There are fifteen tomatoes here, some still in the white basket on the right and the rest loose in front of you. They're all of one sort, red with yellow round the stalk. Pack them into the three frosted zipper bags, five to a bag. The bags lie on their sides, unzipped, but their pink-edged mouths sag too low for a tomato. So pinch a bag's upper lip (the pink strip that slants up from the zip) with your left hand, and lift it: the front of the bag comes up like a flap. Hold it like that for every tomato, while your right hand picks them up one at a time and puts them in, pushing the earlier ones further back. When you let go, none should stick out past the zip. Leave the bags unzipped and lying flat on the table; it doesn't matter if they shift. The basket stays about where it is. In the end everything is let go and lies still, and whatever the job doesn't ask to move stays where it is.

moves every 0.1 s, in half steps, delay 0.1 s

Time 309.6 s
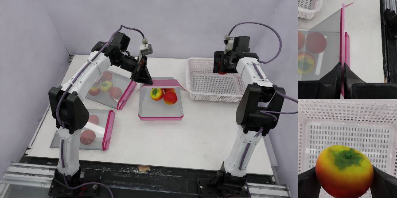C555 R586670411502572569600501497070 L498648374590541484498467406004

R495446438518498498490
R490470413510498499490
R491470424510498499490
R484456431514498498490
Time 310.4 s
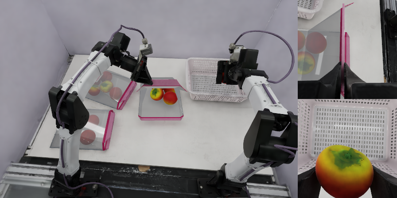C555 R583663389504566575600500496070 L498648374590541484498467406004

R455480439512498501490
R443492424510498501490
R451490439508498501490
R453486445510500501490
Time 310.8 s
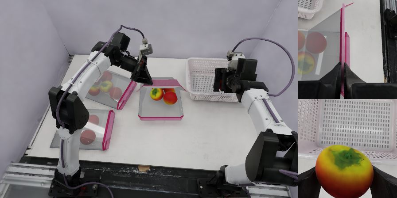C555 R578663380502564577600500497070 L498648374590541484498467406004

R450492447510502501490
R436506435508502499490
R448504446506504499490
R450500453510506499490
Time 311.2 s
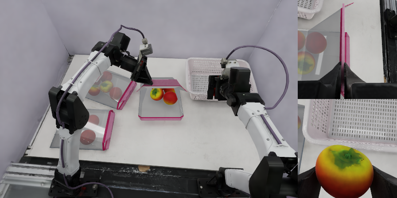C555 R569662371500561579600500499070 L498648374590541484498467406004

R451504457508508501490
R438516449506508499490
R449510457506508501490
R451508461508510499490
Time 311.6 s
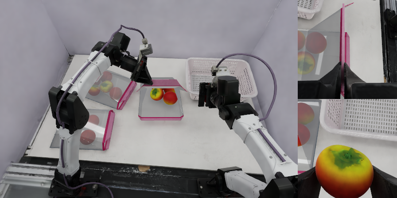C555 R557663363498558582600500502070 L498648374590541484498467406004

R453512461508512499490
R441518456508510499490
R454514465508510499490
R458512471508514501490
